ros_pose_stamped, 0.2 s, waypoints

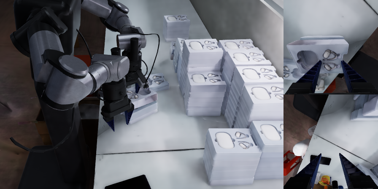R 231 -269 152, 1 1 -100, 86 51 1, 63. L 283 -23 109, -2 -12 -99, -85 -51 8, 64. Camera 266 -1056 935, 5 78 -62, 100 -7 0
right_pose: {position: {x: 0.2314, y: -0.2692, z: 0.1516}, orientation: {x: 0.494, y: 0.870, z: 0.004, w: 0.001}}
right_gripper: {position: 0.0626}
left_pose: {position: {x: 0.2833, y: -0.0228, z: 0.1089}, orientation: {x: 0.869, y: -0.490, z: 0.019, w: 0.058}}
left_gripper: {position: 0.0645}

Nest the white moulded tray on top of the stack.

right_pose: {position: {x: 0.2308, y: -0.2693, z: 0.1517}, orientation: {x: 0.497, y: 0.868, z: 0.003, w: -0.002}}
right_gripper: {position: 0.0632}
left_pose: {position: {x: 0.2852, y: -0.0282, z: 0.1006}, orientation: {x: 0.868, y: -0.493, z: 0.024, w: 0.058}}
left_gripper: {position: 0.0546}
